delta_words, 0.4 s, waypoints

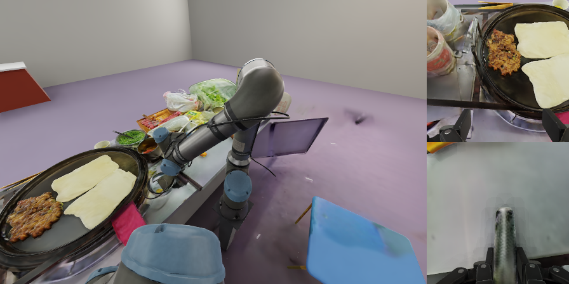R -204 680 532, 15 98 14, 69 0 -72, 31. L -611 298 45, -37 87 32, 66 1 75, 88. Camera 728, 0 66 75, 100 0 0

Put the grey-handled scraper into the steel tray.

R right 70 up 112 away 43 tipaway 0 close 31
